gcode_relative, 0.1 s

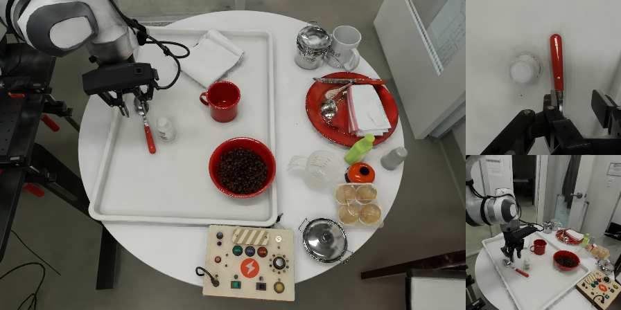R 425 26 104, 2 -19 -98, -99 -17 2, 37. Camera 643 -440 741, 2 45 -89, 100 -7 -1

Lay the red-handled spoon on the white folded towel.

G91 G1 X0.1 Y-0.2 Z-2.8 A-0.1 B-0.1 C0.8 S37.5
